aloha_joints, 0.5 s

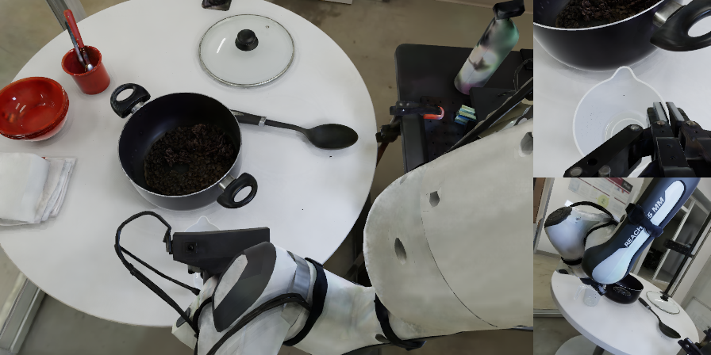R joints 57 52 -26 -109 -33 134 -31, 524 163 79, 21 -69 -69, -98 -17 -12, 7. Camera 431 378 775, 3 -45 -89, -100 -7 0
[1.001, 0.910, -0.450, -1.902, -0.569, 2.341, -0.544, 0.08]

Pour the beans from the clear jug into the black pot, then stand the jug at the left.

[1.001, 0.912, -0.450, -1.898, -0.569, 2.339, -0.544, 0.39]
